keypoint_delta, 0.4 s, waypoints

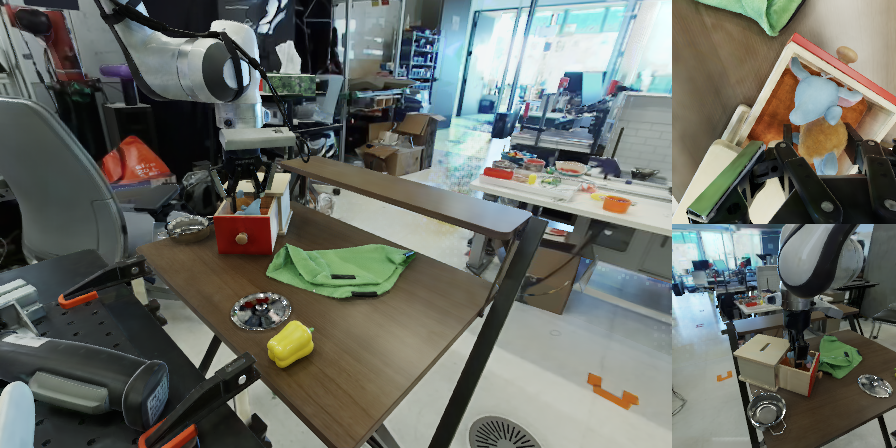R -189 280 700, 0 100 -1, -84 -1 -54, 50. Camera 372, 1 41 91, 100 -3 0

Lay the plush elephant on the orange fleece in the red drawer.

R500414499500499501500499501
